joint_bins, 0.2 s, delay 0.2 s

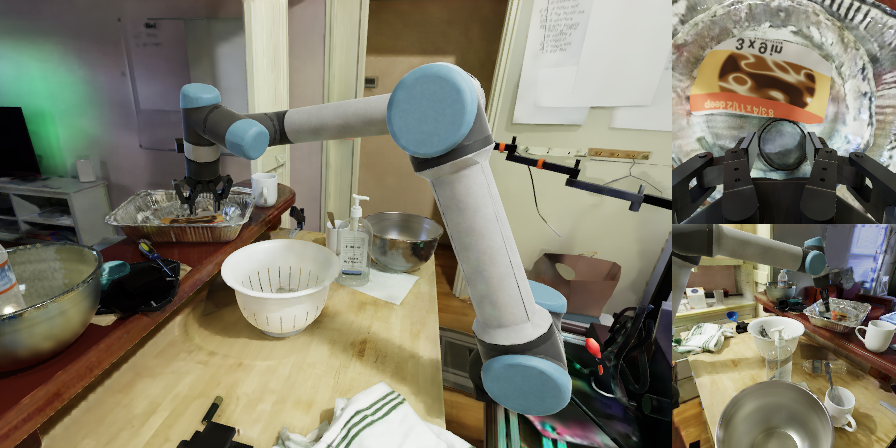R joints -194 -62 73 -117 -100 29, 750 -95 235, 24 -24 -94, -70 -71 0, 45. Camera 247 613 529, 20 -91 -37, -97 -23 4

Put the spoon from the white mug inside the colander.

110 112 130 147 136 120 134
